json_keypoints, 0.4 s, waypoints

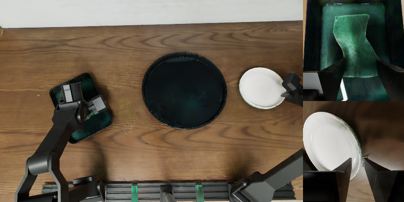R 355 -484 49, 21 29 -93, -54 -76 -36, 23. L 300 328 41, 37 21 -91, 48 -88 -1, 51. Camera 64 39 798, 35 2 -94, 1 -100 -2
{"right": {"points": [330.2, -519.3, 161.3, 367.1, -467.5, 57.2, 343.9, -500.5, 41.6]}, "left": {"points": [255.5, 302.9, 149.3, 317.1, 297.0, 40.5, 282.9, 359.1, 40.9]}}

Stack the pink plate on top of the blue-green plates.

{"right": {"points": [330.5, -519.2, 160.1, 366.8, -467.5, 55.8, 343.5, -500.3, 40.4]}, "left": {"points": [256.8, 303.8, 133.7, 324.1, 285.2, 24.7, 277.0, 370.8, 24.7]}}
